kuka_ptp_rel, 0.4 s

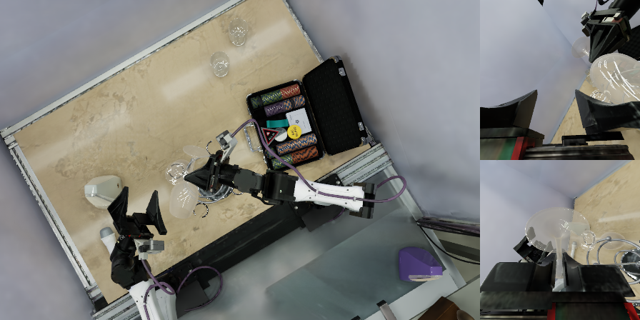R joints 50 71 76 -16 9 66, 264 18 383, 74 64 -22, 14 -46 -88, 13. L joints -5 53 38 44 48 21, 287 155 403, 50 -80 33, -47 -57 -67, 87. Camera 174 -78 1572, 5 -4 -100, -52 -86 1

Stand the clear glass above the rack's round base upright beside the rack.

R: PTP_REL {A1 -13.57, A2 17.17, A3 22.75, A4 -11.87, A5 -23.43, A6 13.39}
R: GRIP(0.0)
L: GRIP(87.6)
